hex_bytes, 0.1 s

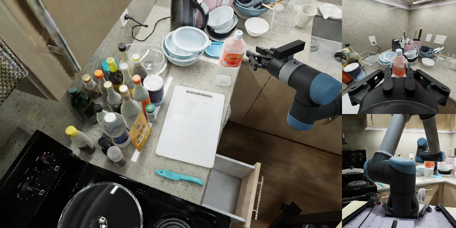R 298 601 568, -39 38 84, 91 -1 42, 35. Camera 901, -1 88 47, 100 1 0

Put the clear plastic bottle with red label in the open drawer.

8148038348018518084BD
